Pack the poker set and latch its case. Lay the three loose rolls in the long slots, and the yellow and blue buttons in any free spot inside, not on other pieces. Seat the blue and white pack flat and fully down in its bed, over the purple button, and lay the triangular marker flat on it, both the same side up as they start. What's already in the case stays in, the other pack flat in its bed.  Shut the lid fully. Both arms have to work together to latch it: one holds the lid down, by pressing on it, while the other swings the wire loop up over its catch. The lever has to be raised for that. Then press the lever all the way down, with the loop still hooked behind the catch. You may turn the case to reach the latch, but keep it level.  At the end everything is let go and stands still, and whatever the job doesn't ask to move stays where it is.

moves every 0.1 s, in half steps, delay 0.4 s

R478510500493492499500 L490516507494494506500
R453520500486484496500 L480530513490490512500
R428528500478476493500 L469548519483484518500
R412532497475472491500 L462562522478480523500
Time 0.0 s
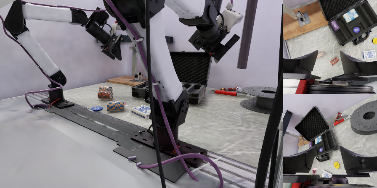C515 R569508436548535580563550440088 L473515496568562540550501414087

R424530493477476490500 L463558520477480521500
R426536489474476489500 L463560515477480521500
R428542488471476488500 L460560514475480522500
R433538488471478488500 L463556511476482519500
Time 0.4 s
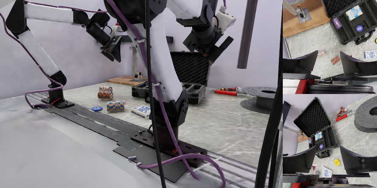C515 R559511438539540583569546445088 L470520499561568541555500417087

R430538487471478488500 L461560512475480522500
R431536485471478488500 L461560512475480522500
R437530488476480488500 L463556511476482519500
R435528489476478488500 L461556512475480520500
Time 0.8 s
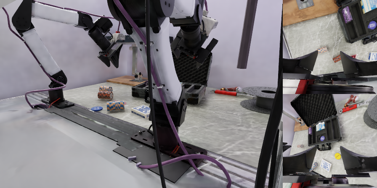C515 R546516438528549583579538451088 L464528503549578540564500423087

R436528491475478486500 L461556512475480520500
R440526493476480488500 L463552508476482519500
R438524494475478486500 L467546506477484517500
R437518497476478485500 L472536506481486515500
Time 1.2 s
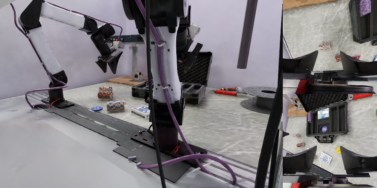C515 R534522437519558579586529458088 L459536506536586536571500430087

R443506503482480487500 L475528504483486511500
R439508505482480487500 L484516499488490507500
R438510503480480488500 L492504497492494502500
R441508504483480489500 L498496496494496501500
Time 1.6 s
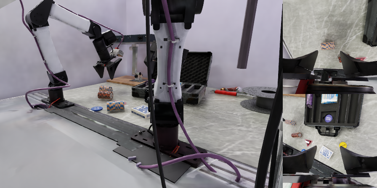C515 R521529435510569571592520468088 L454544509524592530577501436087

R436510502481480490500 L498496496
R436512502481480490500 L498496496
R438508506482482491500 L499494498
R435512505482482491500 L500492500
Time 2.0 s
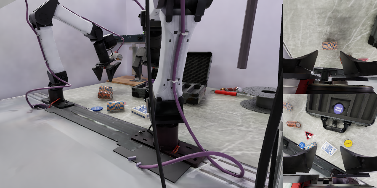C515 R509534435503577563597512480088 L453547509521594528579501438087

R432512504479482491500 L503492501
R436510502482482491500 L503494501
R436512502482482491500
R444510500483484493500
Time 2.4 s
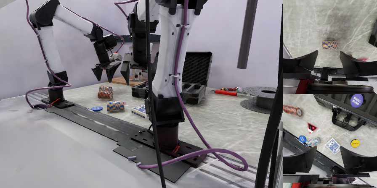C515 R499538434498584554599507492088 L452547509519595526579501439087

R447508503485484492500
R454504502486486496500
R469498501489492497500
R475496500492492497500
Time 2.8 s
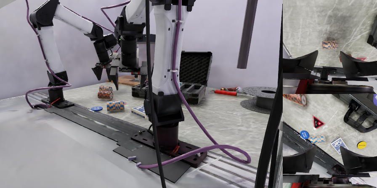C515 R488543434496590544600503504088 L452546509520595525580500439087

R477494499492492497500
R475496500493492499500
R475496500493492499500
R478496500495492498500
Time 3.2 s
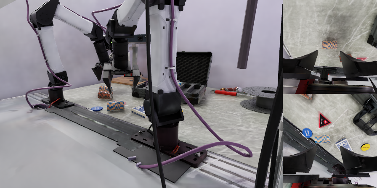C515 R482545435496592538600501510088 L452546509520595525580500439087

R478494500495492498500
R478494500495492498500
R482492500495494498500
R487492500496496497500
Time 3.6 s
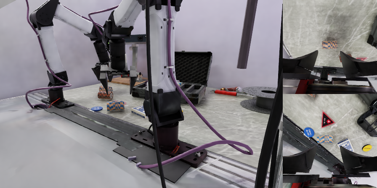C515 R479546434495594535599501513088 L452546509520595525580500439087

R493490499
R496488500
R496488500
R496488502
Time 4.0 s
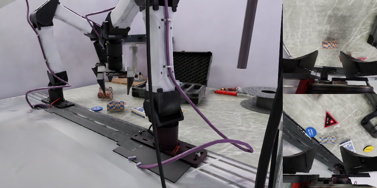C515 R477547434495594533599500515088 L452546509520595525580500439087

R496490502
R500496500
hold
hold
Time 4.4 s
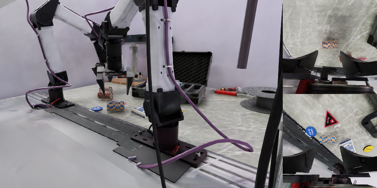C515 R476546434495594533599500516088 L452546509520595525580500439087

hold
hold
hold
R498524505
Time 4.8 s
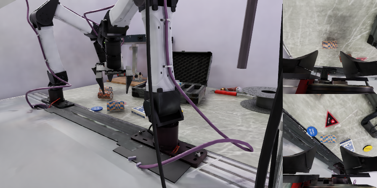C515 R476546434495595532599500516088 L452546509520595525580500439087

R495548507501502502500
R493572508
R494588506500504500500
R497568504
R496540505
R497514506506504503500
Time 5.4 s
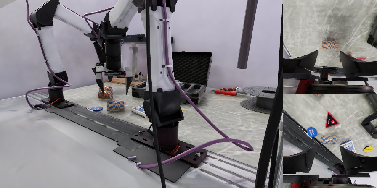C515 R475548435495595532599500516088 L452546509520595525580500439087

R499508503506504503500
R504510498
R504510495
R504506495500504500470
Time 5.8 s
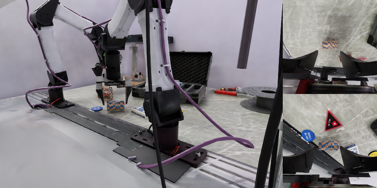C515 R475557436495595531599500516088 L452546509520595526580500439087

R503498501501504502470
R499496503503502501478
R498496501501502502489
R498496501501500502488
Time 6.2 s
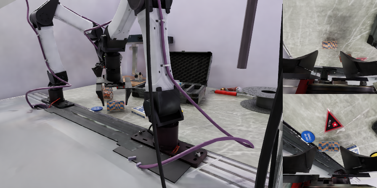C515 R475558435496595531599500515079 L452546509520595526580500439087

R498496501501500502488
R498496501
R498496501
R503468501501498502490
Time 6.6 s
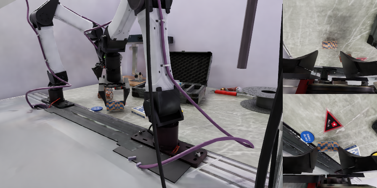C515 R475558435496595532599499514070 L452546509520595526580500439087

R506440503500494500490
R541416514499482498490
R571398528500468496490
R593408539502462495490
R599428534500458491490
R589448523495456491490
R558464512494460494490
